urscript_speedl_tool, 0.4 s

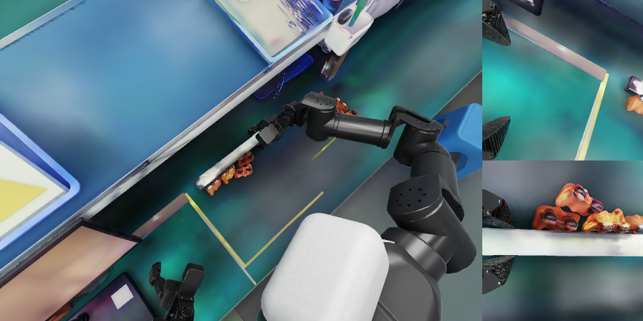R 51 980 376, -47 88 -4, -63 -31 71, 38. L -220 915 -83, -27 82 50, 86 44 -26, 92. Camera 1007, 0 96 29, 100 0 0

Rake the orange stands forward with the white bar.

speedl(in_tool([0.007, -0.056, -0.011, 0.16, 0.01, 0.06]), a=5) # right
rq_move(165) # right
speedl(in_tool([0.000, 0.000, 0.000, 0.00, 0.00, 0.00]), a=5) # left
rq_move(1) # left
